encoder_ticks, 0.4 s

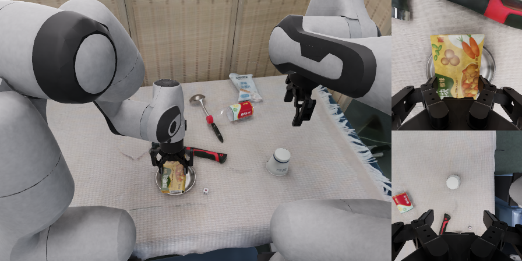R joints -1 -40 0 -153 0 112 45, 333 -255 311, 0 0 -100, -100 2 0, 85. L joints 1 9 -25 -152 -3 149 -64, 327 76 42, -22 -1 -98, -4 -100 2, 66. Camera -184 25 835, 66 -3 -75, -3 -100 1
2037,1591,2051,312,2052,3327,2559,85,2055,2150,1760,317,2012,3742,1315,66

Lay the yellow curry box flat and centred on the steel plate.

2037,1591,2051,312,2052,3327,2559,85,2047,2156,1759,314,2029,3753,1291,26
